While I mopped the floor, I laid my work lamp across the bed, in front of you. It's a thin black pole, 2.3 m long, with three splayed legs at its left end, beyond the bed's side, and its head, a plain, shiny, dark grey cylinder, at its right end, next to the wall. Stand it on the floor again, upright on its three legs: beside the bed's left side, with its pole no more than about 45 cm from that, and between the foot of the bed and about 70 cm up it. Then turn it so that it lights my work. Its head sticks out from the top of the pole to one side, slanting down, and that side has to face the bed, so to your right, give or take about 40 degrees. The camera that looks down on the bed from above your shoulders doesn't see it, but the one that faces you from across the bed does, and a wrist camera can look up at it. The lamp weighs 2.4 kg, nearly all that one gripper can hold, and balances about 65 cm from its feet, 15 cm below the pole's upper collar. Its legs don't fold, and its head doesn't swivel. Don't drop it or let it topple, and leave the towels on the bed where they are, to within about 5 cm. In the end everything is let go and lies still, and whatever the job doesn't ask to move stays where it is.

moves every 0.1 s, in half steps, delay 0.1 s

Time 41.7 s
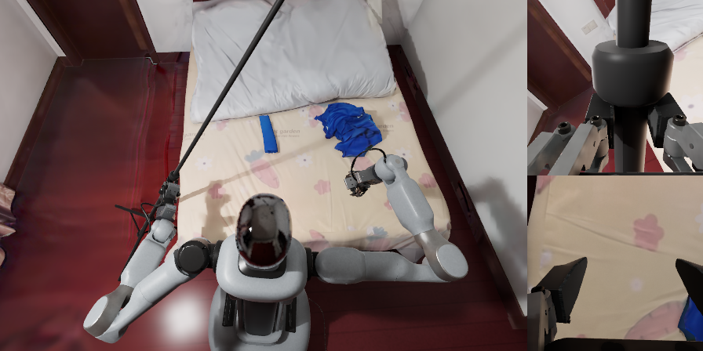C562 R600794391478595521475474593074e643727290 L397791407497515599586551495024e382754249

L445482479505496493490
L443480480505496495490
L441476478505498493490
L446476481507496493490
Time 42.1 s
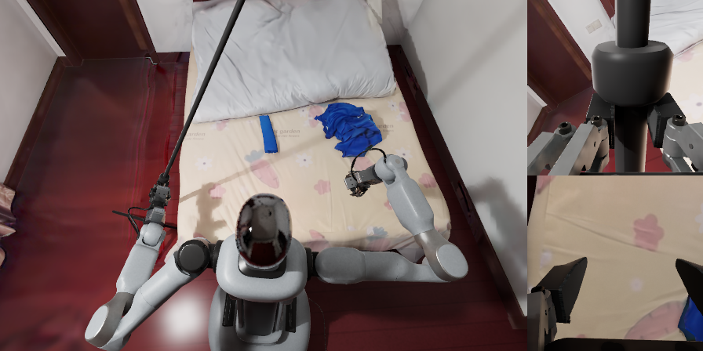C562 R600794391478595521475474593074e643727290 L386789402497513599589546497023e386752243

L442472484507496493490
L442466482507498493490
L448466485507496495490
L445462490509496494490e514508489
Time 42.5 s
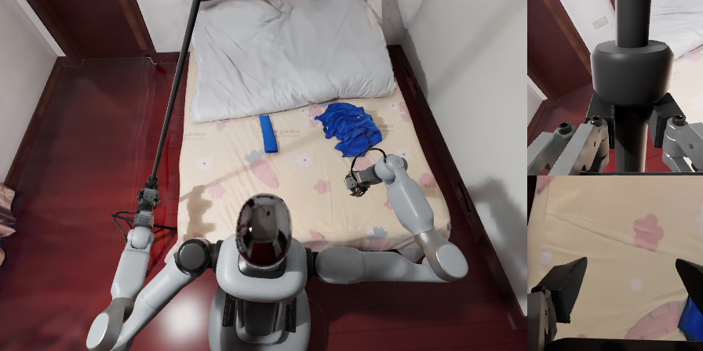C562 R600794391478595521475474593074e643727290 L376787398495513599591542499023e389751239

L441456490511498492490
L446456494511496494490
L442454494513496494490
L442454494513500492490
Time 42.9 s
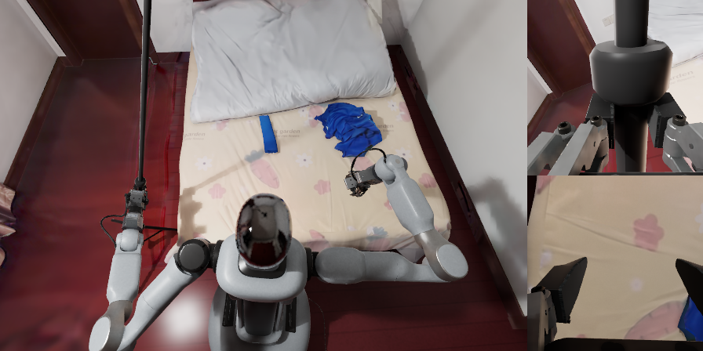C562 R600794391478595521475474593074e643727290 L364785395492512599593536503024e391751237

L444454496511498494490
L439454499511496496490
L441458501511498494490
L445458500511498494490
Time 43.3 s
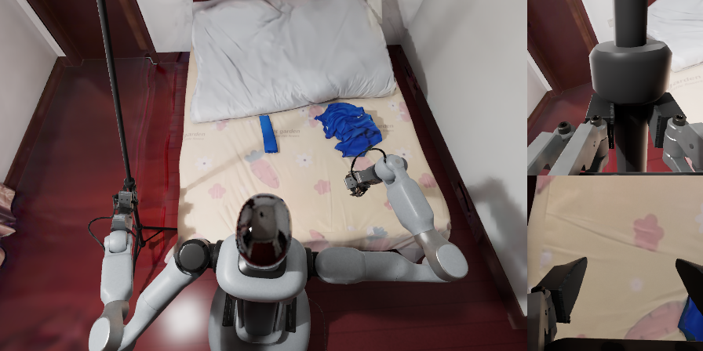C562 R600794391478595521475474593074e643727290 L353782393491510599595530505024e390752238

L437460501513496494490
L436464504513498494490
L444462504513498494490
L438466503513496494490e491522518
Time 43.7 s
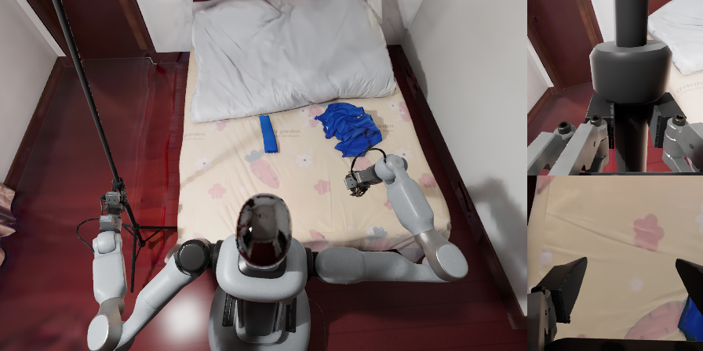C562 R600794391478595521475474593074e643727290 L341782392489509599597525509024e388753241

L434470508513496494490e486526525
L441472509513496494490
L440478507511496492490
L437482509513498492490
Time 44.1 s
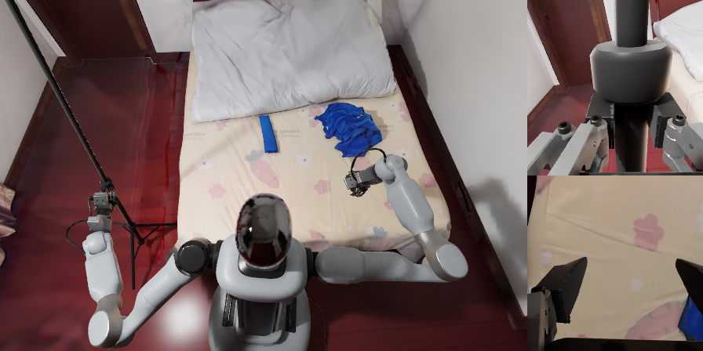C562 R600794391478595521475474593074e643727290 L330781392486506599597520512024e386756244

L443478510513498494490
L439480509511496494490
L435480514513496492490
L448476514513498494490
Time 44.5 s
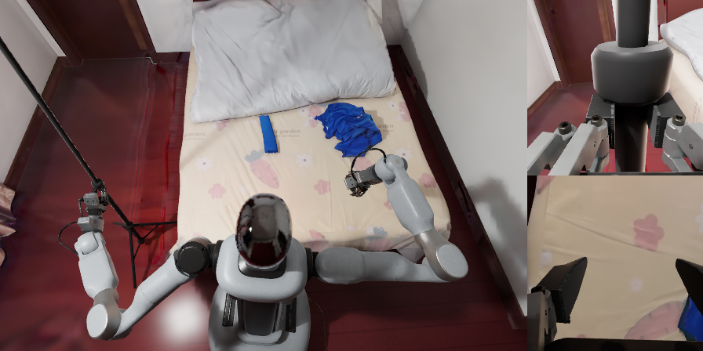C562 R600794391478595521475474593074e643727290 L319784393485505599598514515023e383758249

L445478512511496494490
L438482517513496492490
L439480521513498492490e481520550
L442480519513498494490
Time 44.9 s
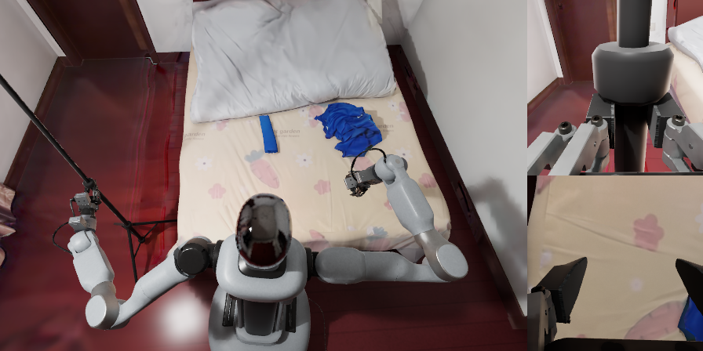C562 R600794391478595521475474593074e643727290 L306788395482504598598506518023e379761257

L452478517511496496490
L460478517511496496490
L475478517512500498490
L481476516512500498490
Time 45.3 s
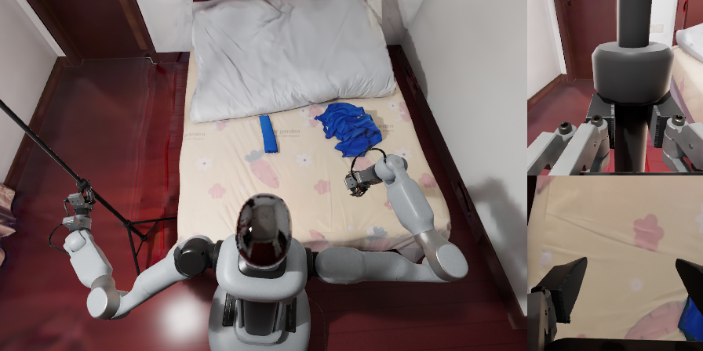C562 R600794391478595521475474593074e643727290 L297792396479503598598502520023e377764264

L488478514511500502490
L497480515511502502490
L503484514509502503490
L500488510506502501490
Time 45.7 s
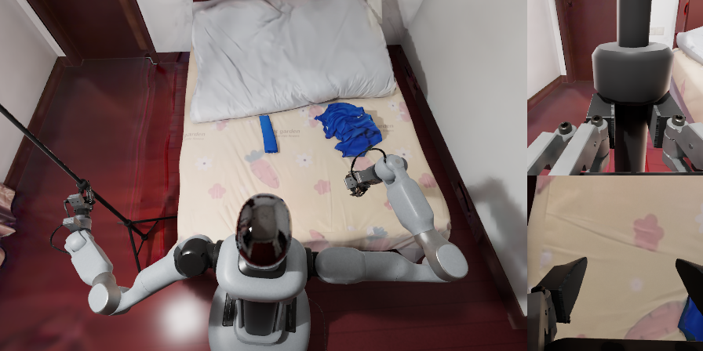C562 R600794391478595521475474593074e643727290 L296794397479501598598501521023e376766267

L499492506506502501490
L499492504
L501496504
L500502502
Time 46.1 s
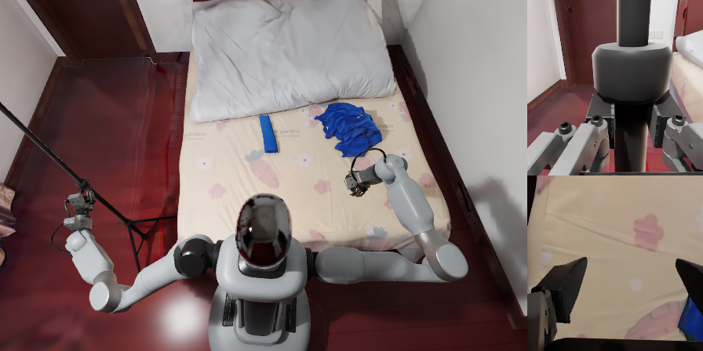C562 R600794391478595521475474593074e643727290 L295794398480499598598501520023e376767269

L500506502
L500508500
L500512500
L502512498
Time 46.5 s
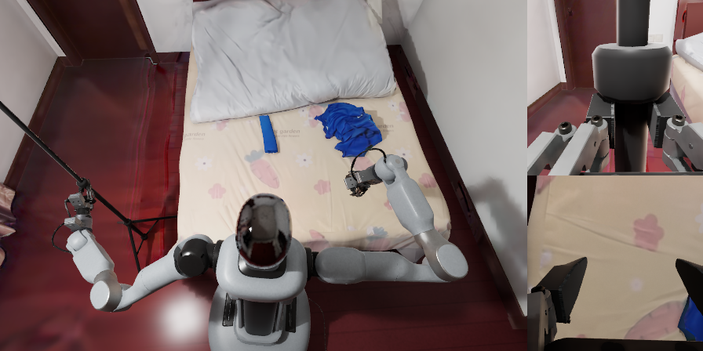C562 R600794391478595521475474593074e643727290 L295793399480497598598501520023e376767270

L501512496
L501512496
L501512496
L501512496
L501512496
L502512498
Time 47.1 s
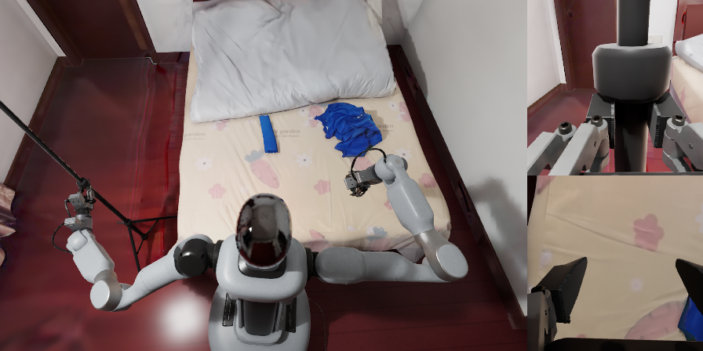C562 R600794391478595521475474593074e643727290 L295793399480496598598501520023e376768270

L502510498
L502510498498500498540
L502510498498500498540
L502510498498500498540
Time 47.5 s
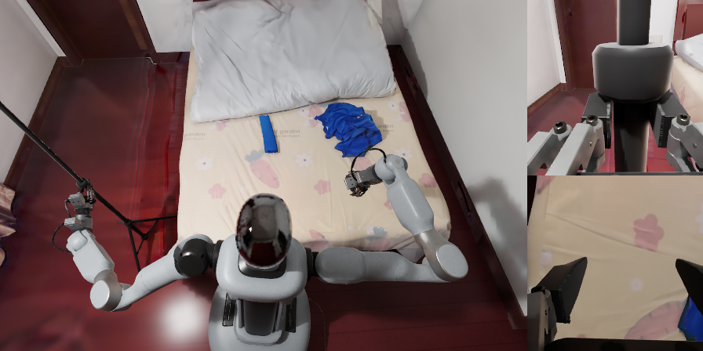C562 R600794391478595521475474593074e643727290 L295794399480497598598501520037e376767270

L500504498500500498540
L500502498500500500529
L500502498500500500518
L500502498500500500506
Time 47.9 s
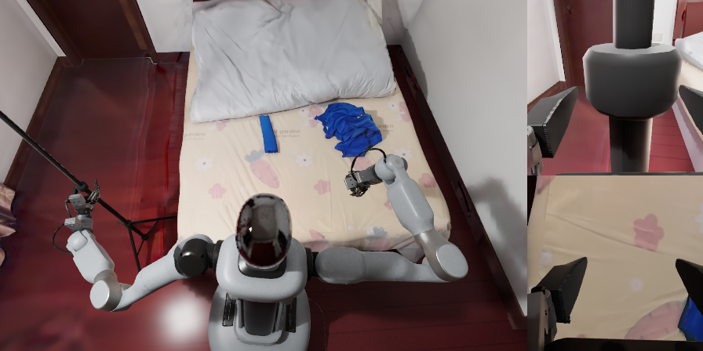C562 R600794391478595521475474593074e643727290 L295795399480498598598501520084e376767270

hold
hold
hold
hold
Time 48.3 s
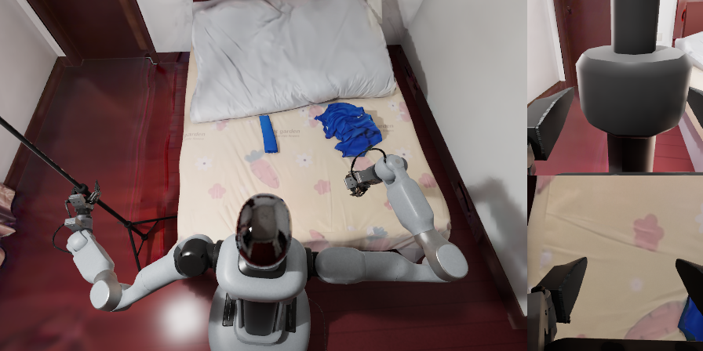C562 R600794391478595521475474593074e643727290 L295795398480498598598501520090e376767270

hold
hold
L503498485
L507498470
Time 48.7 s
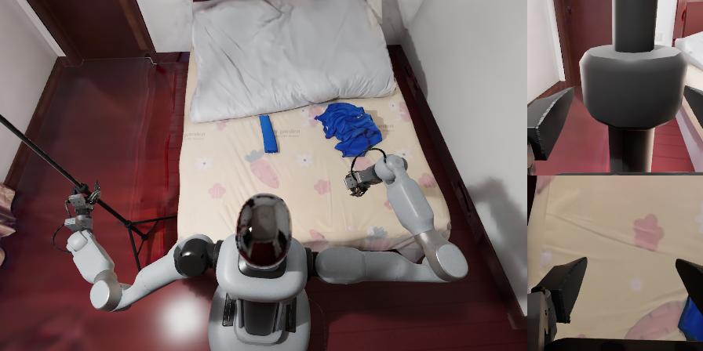C562 R600794391478595521475474593074e643727290 L296795398480498598598501520090e376767269

L511498451
L516494440
L516490434
L516484434
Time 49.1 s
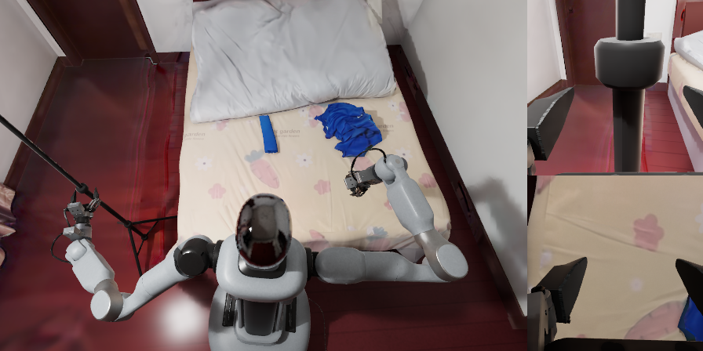C562 R600794391478595521475474593074e643727290 L297795387480498598598501520090e379767261

L514484453
L512482455
L514476455
L508482466
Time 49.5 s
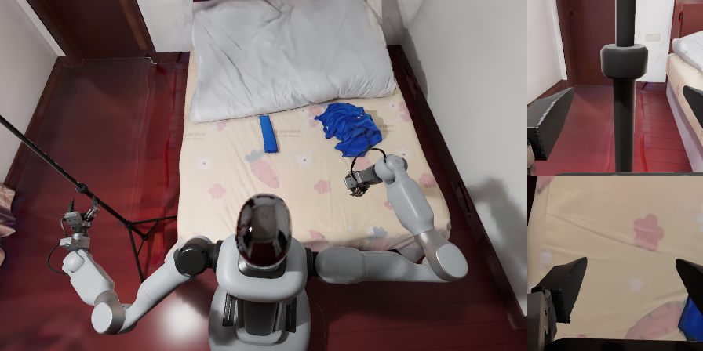C562 R600794391478595521475474593074e643727290 L300792376480498598598501520090e384765252

L509476472
L511466470
L507466470
L507468482
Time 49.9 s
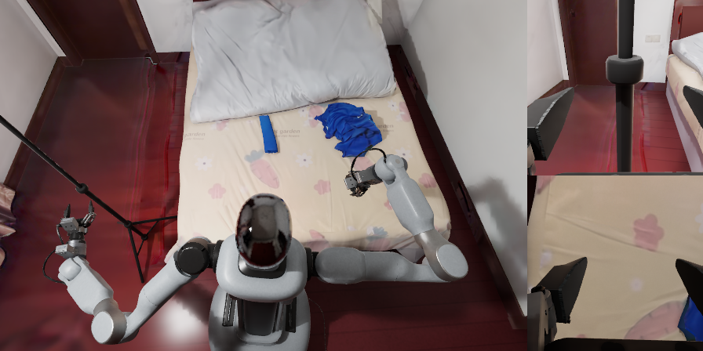C562 R600794391478595521475474593074e643727290 L301788369480498598598501520090e387762247

L507472493e510498488
L503480495e508500490
L502488500
L503494504
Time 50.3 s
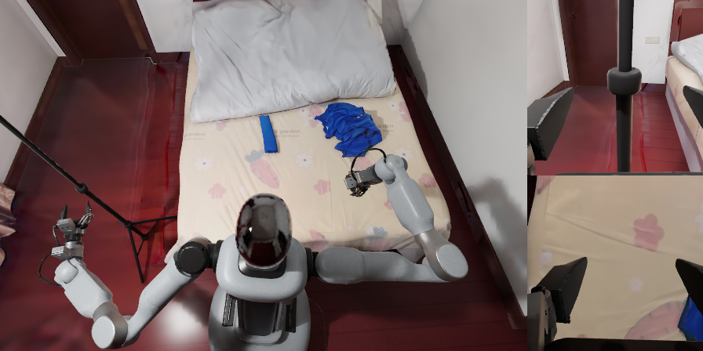C562 R600794391478595521475474593074e643727290 L302783366480498598598501520090e389761244

L502498502
hold
hold
hold
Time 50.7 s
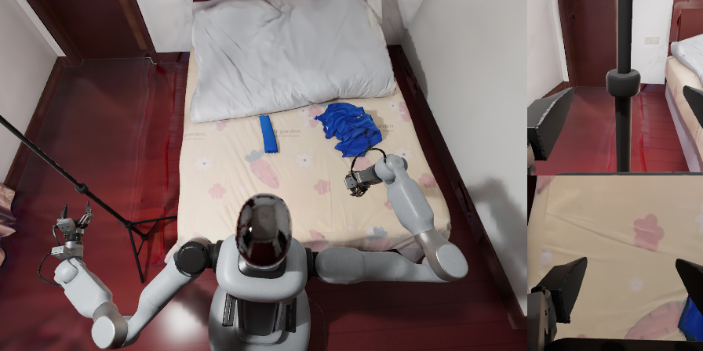C562 R600794391478595521475474593074e643727290 L302783367480498598598501520090e389761244

hold
hold
hold
hold
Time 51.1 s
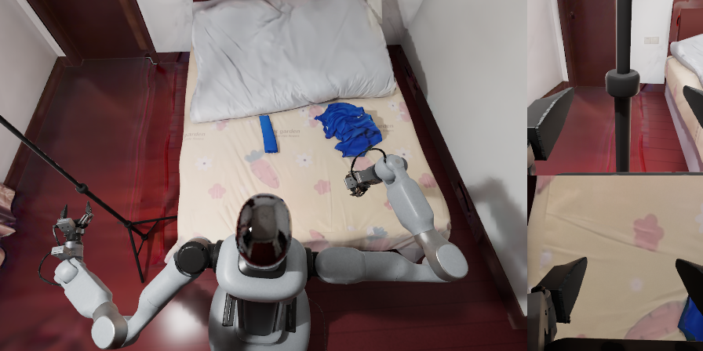C562 R600794391478595521475474593074e643727290 L302782367480498598598501520090e389761244

hold
hold
hold
hold
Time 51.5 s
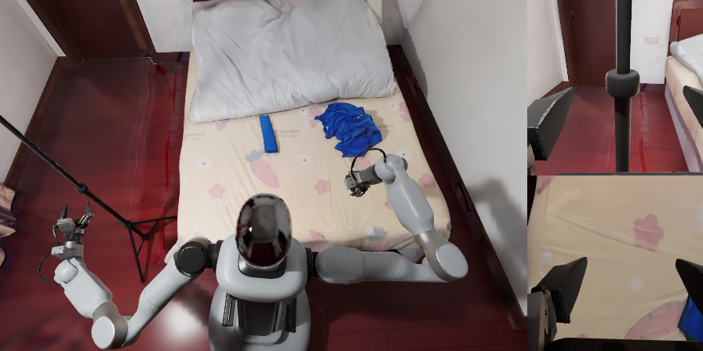C562 R600794391478595521475474593074e643727290 L302782367480498598598501520090e389761244

done
